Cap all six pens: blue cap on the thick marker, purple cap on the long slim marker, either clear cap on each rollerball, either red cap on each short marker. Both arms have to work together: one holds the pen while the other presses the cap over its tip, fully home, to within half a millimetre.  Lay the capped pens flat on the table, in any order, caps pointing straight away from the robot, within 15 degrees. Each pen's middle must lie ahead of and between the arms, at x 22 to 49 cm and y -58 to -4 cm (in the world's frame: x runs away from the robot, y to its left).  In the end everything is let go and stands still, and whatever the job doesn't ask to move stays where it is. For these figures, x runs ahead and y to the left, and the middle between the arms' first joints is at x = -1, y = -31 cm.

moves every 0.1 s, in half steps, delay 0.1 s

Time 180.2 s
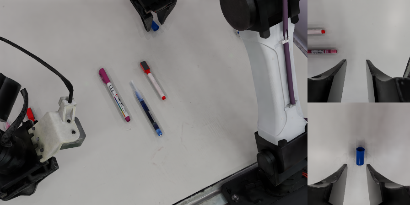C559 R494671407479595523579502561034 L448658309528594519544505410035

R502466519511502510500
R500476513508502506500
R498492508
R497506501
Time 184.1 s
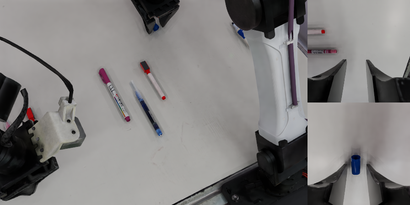C559 R495676409475592529579503561034 L448658309528594519544505410035

R503514495
R505514496
R504510497498500499465
R501506498498500499465
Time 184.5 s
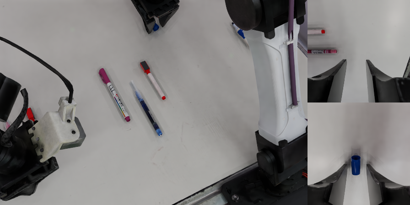C559 R495676410475592529579503561028 L448658309528594519544505410035

R502504496498500499478
R503504495496500498486
R503504495496500498486
R503504495496500498486
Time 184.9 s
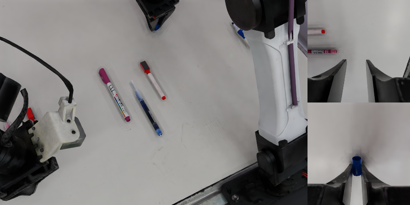C559 R495676410474592530579502561015 L448658309528594519544505410035

R503504495
R503504495
R503480495
R503456495
R503438495496494498490
R498422499500486500490
R491418500504472502490
R488420492504460502490
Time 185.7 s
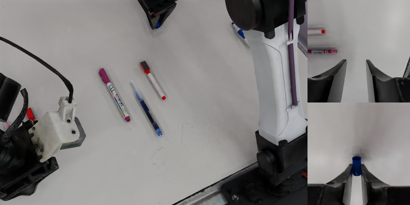C559 R495672409476594526578503563015 L448658309528594519544505410035

R481424477504452505490
R472422467506446505490
R458422451508442506490
R443416437509438509490
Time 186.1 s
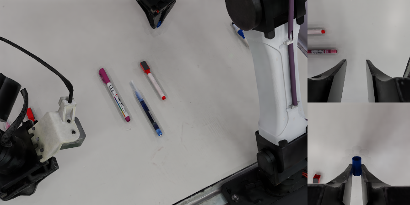C559 R495670405473595518565504576015 L448658309528594519544505410035

R433416425511440510490
R433426416508444511490
R449440424507456508490
R454452423504460506490
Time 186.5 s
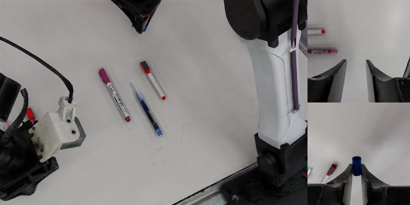C559 R487664394467594511542504591015 L448658309528594519544505410035

R453456422504462506490
R451456421505462507490
R446456413505460507490
R444456413504460509490
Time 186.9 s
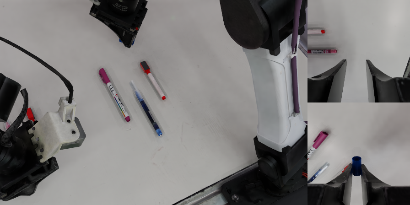C559 R481664383467594504526505597015 L448658309528594519544505410035

R446456416504462509490
R446460416504460509490
R447464414504458509490
R453464422503462511490
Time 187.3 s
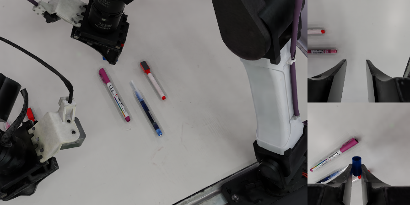C559 R473664371467594498508505600015 L448658309528594519544505410035

R454468420502458510490
R451470421503456511490
R461468440503464511490
R462478442502460510490
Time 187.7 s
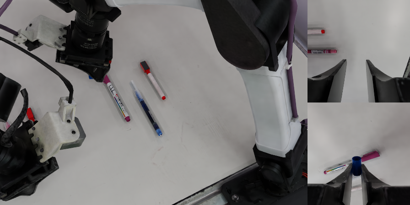C559 R467665359468594492489505599015 L448658309528594519544505410035

R465486446502456510490
R468496452500450509490
R470506453499446506490
R478520464499452506490
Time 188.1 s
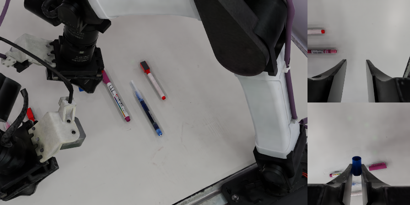C559 R464665353468594486470504595015 L448658309528594519544505410035

R483528476497462505490
R487514482499474506490
R487512486499482506490
R486510488498488508490
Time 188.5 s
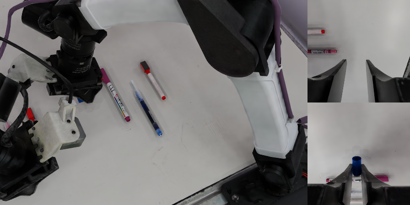C559 R464670350471594481456505590015 L448658309528594519544505410035

R487512486498490508490
R488510485499492506490
R489508487499494506490
R486506488499494506490
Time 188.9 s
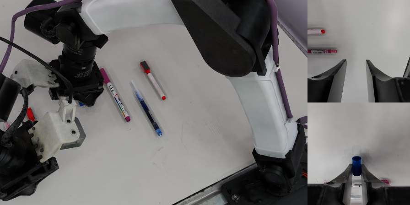C559 R464673350471594480454505589015 L448658309528594519544505410035

R488506489499494506490
R489506487499494506490
R490506488497494505490
R489500487499494506490
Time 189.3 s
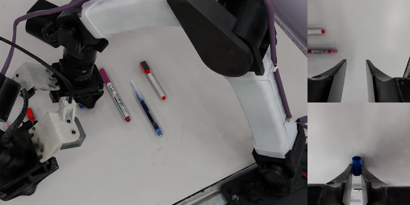C559 R463676350471594480454504589015 L448658309528594519544505410035

R489498487497494505490
R491498486497494505490
R494498486498494504490
R494498486498494504490
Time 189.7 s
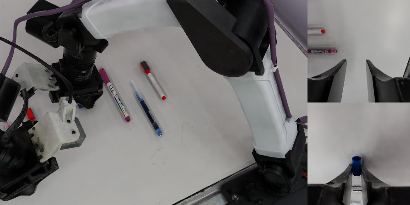C559 R463676350470593481454504589015 L448658309528594519544505410035

R494498486498494504490
R496498487498494504490
R496498487
R499498488
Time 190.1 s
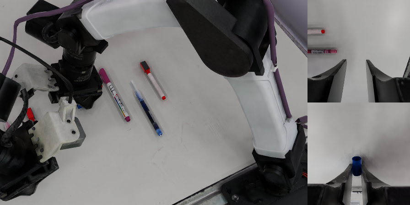C559 R462676350469593480452503588015 L448658309528594519544505410035

R501498489
R502498492
R504498493
R504498493
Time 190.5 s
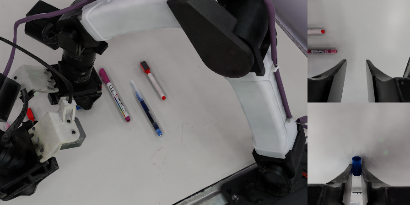C559 R462676350469593480451502587015 L448658309528594519544505410035

R502498492
R504498493
R503498495
R505498496
R504498497
R504498497
R504498497
R504498497
R504498497
R504498497
R503498499
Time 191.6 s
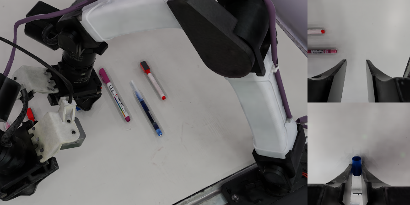C559 R462676349468593479451503587015 L448658309528594519544505410035

R503498499
R503498499
hold
R503498504
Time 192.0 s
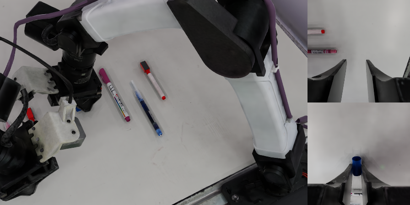C559 R462676348469592478451503587015 L448658309528594519544505410035

R503498504
R503498504
R500496504501502498520 L502498505
R500492504501502498520 L506498510
R500468504501502498519 L507498517
R494444515505502503500 L510496525
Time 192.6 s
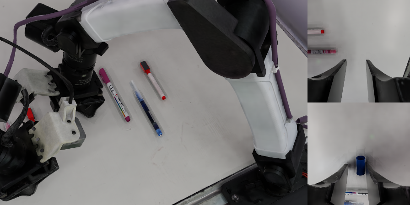C559 R463676346471593476450506586033 L448658309528594518544504410035

R493428519507510504500 L513490536
R483416525509516509500 L516482547506500496500
R484414530511530510500 L521478556508500497500
R491416536512542511500 L523480557508500497500
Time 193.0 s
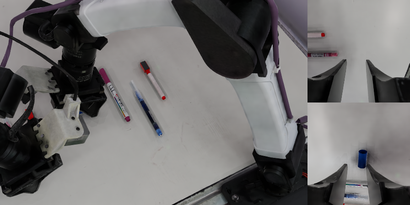C559 R465671345474593474453511587034 L449660312527595516544502410035

R508424545512552511500 L523480559508500497500
R523432555513558509500 L524482558506498496500
R546444564513560509500 L524480558506498496500
R565458574512560506500 L524480558506498496500
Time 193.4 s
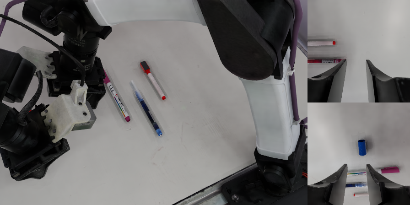C559 R467663346469593480469510595034 L451659318528595516544503410035

R556470570512550506500 L522482545505498498500
R552474574514544507500 L520482540
R552476574516540508500 L519484537
R560478576516540508500 L518484539
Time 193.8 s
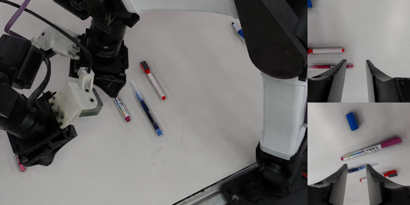C559 R477661351468594487491511599034 L453659324528594517544503410035

R568476582518540509500 L516484540
R567476584520538510500 L515484537
R565478583520536510500 L516484535
R568482582518534509500 L516484535
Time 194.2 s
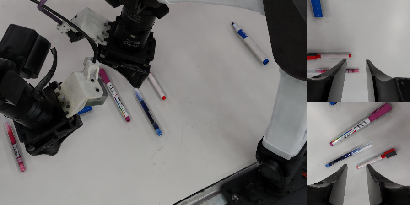C559 R489660358467594493508511599034 L455659329528594518544504410035

R570484583519532507500 L516486535
R571486581519530507500 L516486535
R571486580519528507500 L517486536
R573486581520526506500 L517484536
